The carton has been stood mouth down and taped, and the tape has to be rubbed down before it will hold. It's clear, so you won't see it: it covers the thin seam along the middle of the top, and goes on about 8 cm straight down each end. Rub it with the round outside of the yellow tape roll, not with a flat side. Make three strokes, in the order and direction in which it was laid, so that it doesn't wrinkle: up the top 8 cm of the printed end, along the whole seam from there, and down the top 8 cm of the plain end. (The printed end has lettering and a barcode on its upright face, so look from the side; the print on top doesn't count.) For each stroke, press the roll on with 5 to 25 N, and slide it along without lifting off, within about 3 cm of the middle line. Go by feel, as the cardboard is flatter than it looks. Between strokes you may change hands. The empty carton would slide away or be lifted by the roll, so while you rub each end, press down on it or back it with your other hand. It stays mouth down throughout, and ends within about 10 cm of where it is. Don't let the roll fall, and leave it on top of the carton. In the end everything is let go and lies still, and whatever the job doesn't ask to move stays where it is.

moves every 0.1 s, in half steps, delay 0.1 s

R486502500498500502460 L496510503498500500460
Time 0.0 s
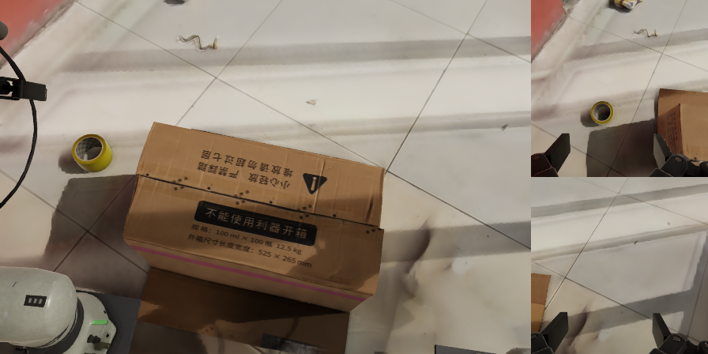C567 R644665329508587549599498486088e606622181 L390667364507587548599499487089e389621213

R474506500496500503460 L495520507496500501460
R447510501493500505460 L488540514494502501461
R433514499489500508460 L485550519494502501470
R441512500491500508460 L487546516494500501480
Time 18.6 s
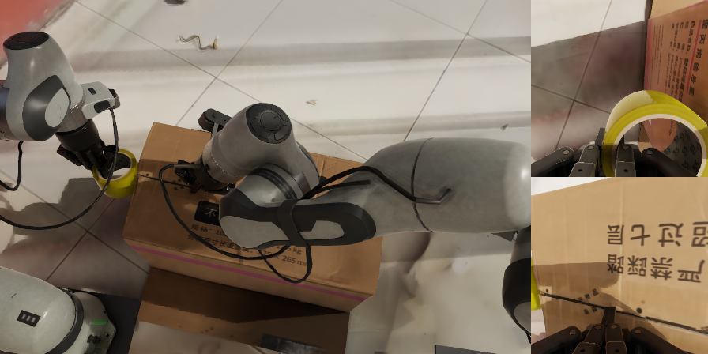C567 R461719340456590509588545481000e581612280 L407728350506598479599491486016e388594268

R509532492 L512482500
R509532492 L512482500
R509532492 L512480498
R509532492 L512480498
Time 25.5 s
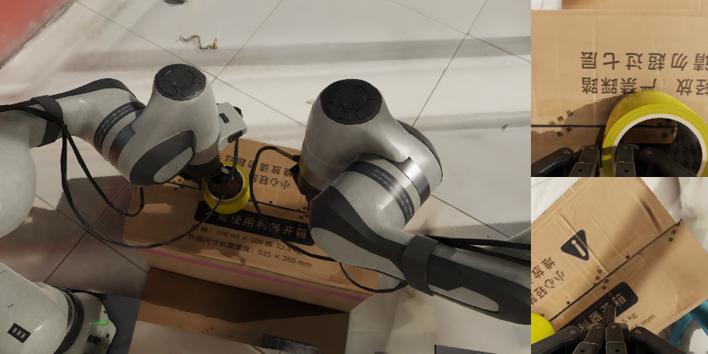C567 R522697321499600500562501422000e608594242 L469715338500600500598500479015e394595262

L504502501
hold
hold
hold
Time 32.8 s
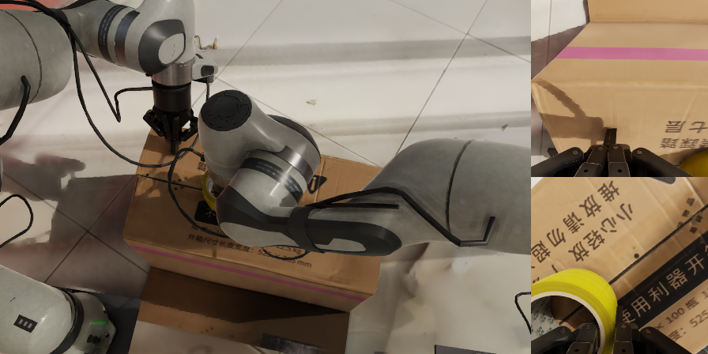C567 R486715329500600500561500421015e584607272 L449719361491590458598500479000e406599298

R498494498498504500485 L500510498
R498488498494506503485 L500510498
R495476497489512506490 L500510498
R493468497485518509490 L500510498
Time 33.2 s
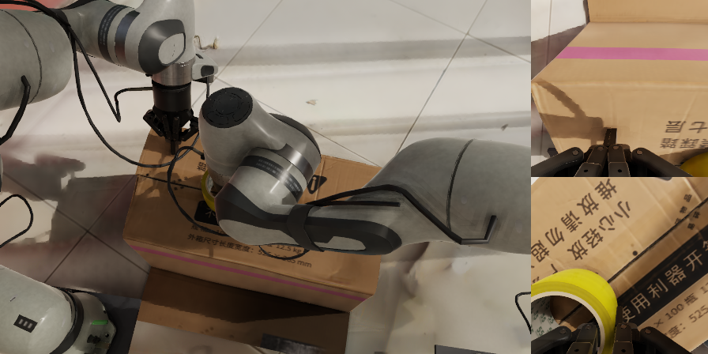C567 R485714329499600497558499419015e584607272 L449719361491590458598500479000e406599298

R489464494482522511490 L500510498
R482466491480526512490 L500510498
R481474493478528514490 L500510498
R479482495476530514490 L500510498
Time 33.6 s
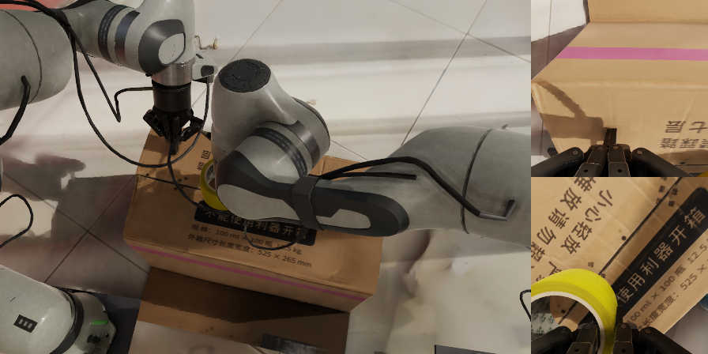C567 R483708328489598486543492410015e586606273 L449719361491590458598500479000e406599298

R477490498476530514490 L500510498
R474490500478528516490 L500510498
R471488499478528516490 L500510498
R473488498478530516490 L500510498
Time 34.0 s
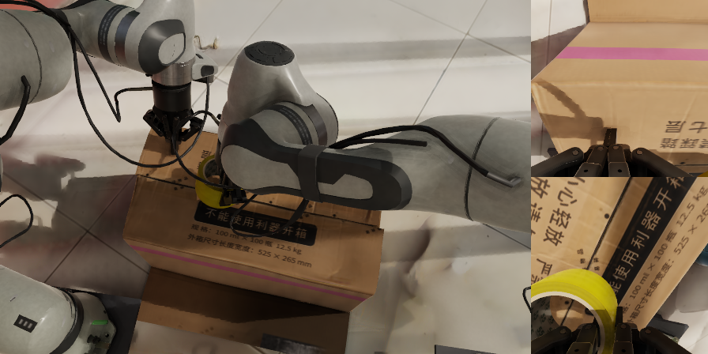C567 R479705328475593474524480405015e587607275 L449719361491590458598500479000e406599298

R476490500478530514490 L500510498
R476490500478528516490 L500510498
R476488502476528516490 L500510498
R476488504476530516490 L500510498
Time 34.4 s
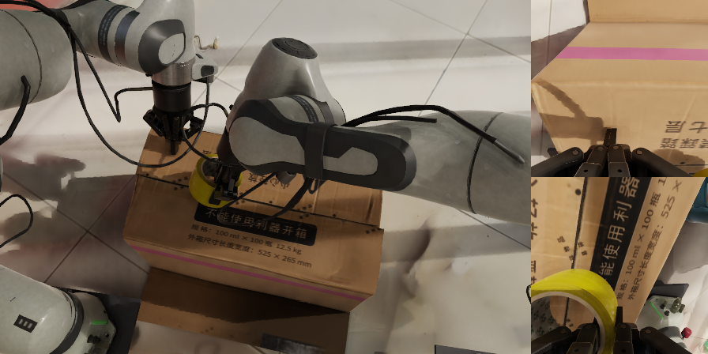C567 R474703328459585467505466406015e588607276 L449719361491590458598500479000e406599298

R476488504478530514490 L500510498
R474488504478530516490 L500510498
R477486506478530516490 L500510498
R479488508478528516490 L500510498
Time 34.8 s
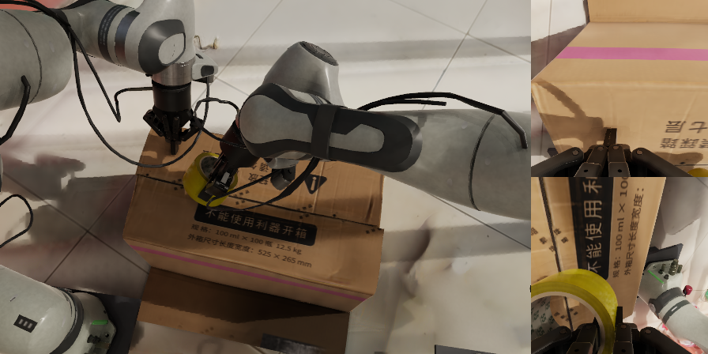C567 R469701329443574465489451414015e590607277 L449719361491590458598500479000e406599298

R479486506478528516490 L500510498
R477486506478530516490 L500510498
R473488511478530516490 L500510498
R469486511480530515490 L500510498
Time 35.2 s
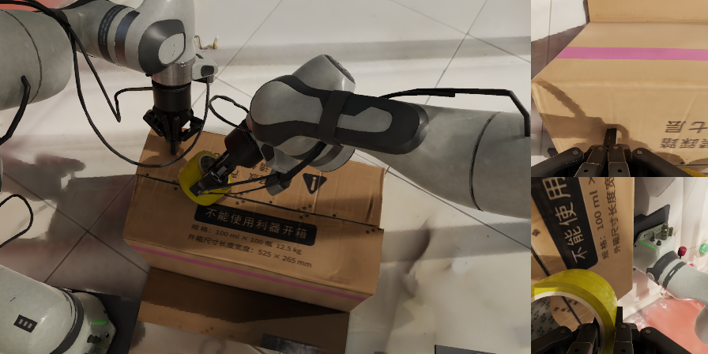C567 R465699331428562468477436427015e591607278 L449719361491590458598500479000e406599298

R460486513480530515490 L500510498
R456490516478530514490 L500510498
R450490518478530516490 L500510498
R449488523478530516490 L500510498
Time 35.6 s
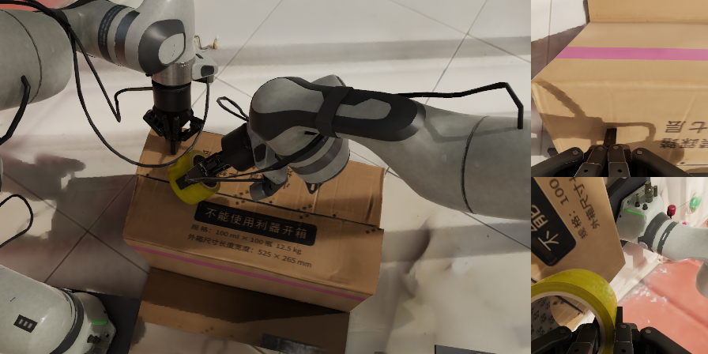C567 R458697334417550477469423444015e589608279 L449719361491590458598500479000e406599298

R449490521478530516490 L500510498
R449490521480528515490 L500510498
R449490523481530517490 L500510498
R451490522481530517490 L500510498
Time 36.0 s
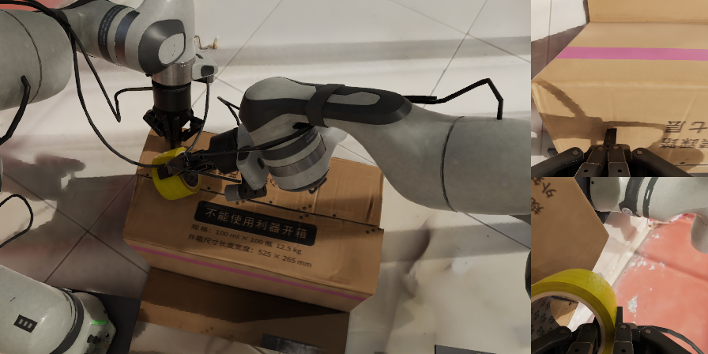C567 R448696338408539489468412464015e586612283 L449719361491590458598500479000e406599298

R453490522480532515490 L500510498
R453490524478532516490 L500510498
R453490524480530515490 L500510498
R457494523482526515490 L500510498
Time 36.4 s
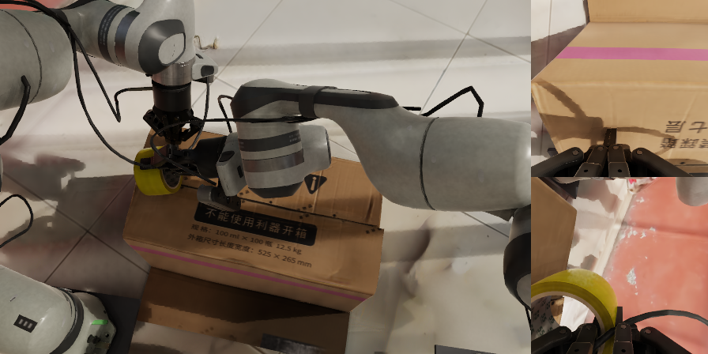C567 R439695342404528505471405486015e582616286 L449719361491590458598500479000e406599298

R472496517489518510490 L500510498
R478496514491516508490 L500510498
R480496514489516508490 L500510498
R480496512495512505490 L500510498
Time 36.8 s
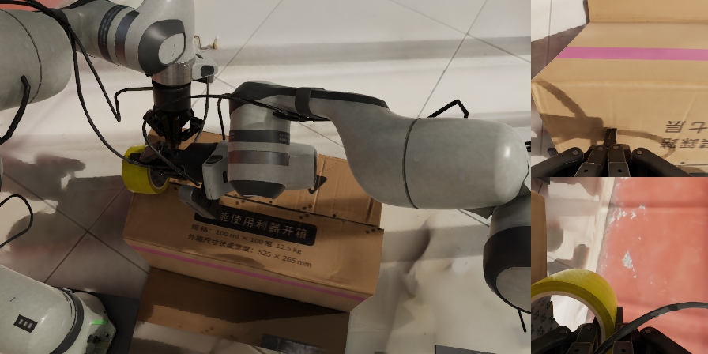C567 R434695345404523515477403499015e578620288 L449719361491590458598500479000e406599298

R485504509496506503490 L500510498
R489504508497506505490 L500510498
R493506507497504505490 L500510498
R494512503 L500510498
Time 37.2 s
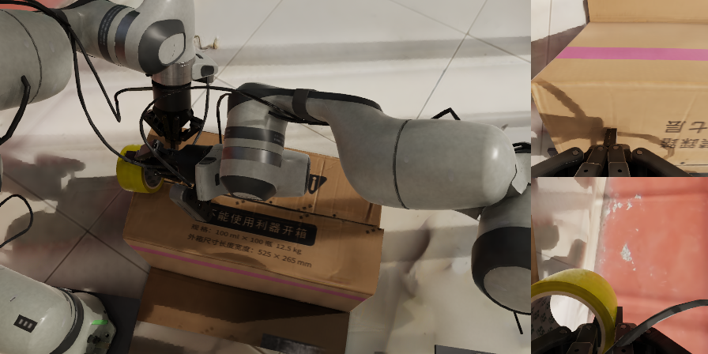C567 R432696346404522520479402504015e576621288 L449719361491590458598500479000e406599298

R497508505 L500510498
R499510504 L500510498
R498512502 L500510498
R498512502 L500510498
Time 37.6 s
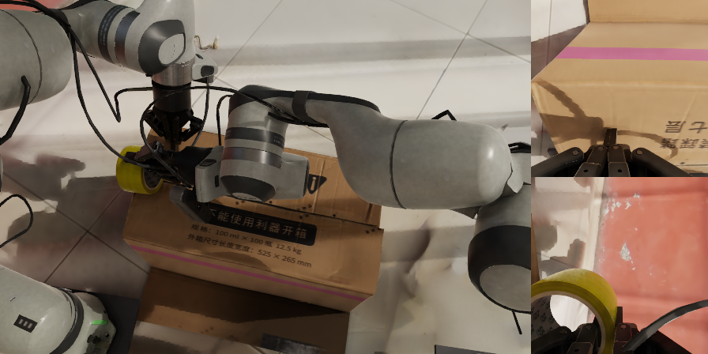C567 R431697346404521520480402504015e576622289 L449719361491590458598500479000e406599298

R498512502 L500508498
R498512502 L500508498
R498512502 L500508498
R498512502 L500508498
R498512502 L500508498
R498512502 L500508498
R498512502 L500508498
R498512502 L500508498
R498512502 L500508498
R498512502 L500508498
R498512502 L500508498
R498512502 L500508498
R498512502 L500508498
R500512502 L500508498
R500512500 L500508498
R502514500 L500508498
R504514499 L500508498
R508516497 L500508498
R512516496 L500508498
R517518495 L500508498
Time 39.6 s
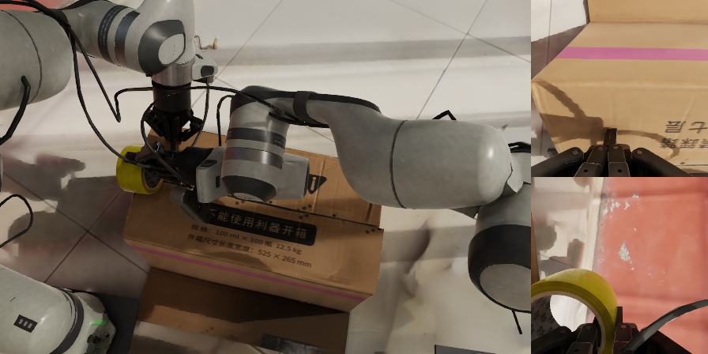C567 R431697346404520520481402504015e576622289 L449719361491590458598500479000e406599298

R521518494 L500510498
R525518494 L500510498
R527518493 L500510498
R530518495 L500510498
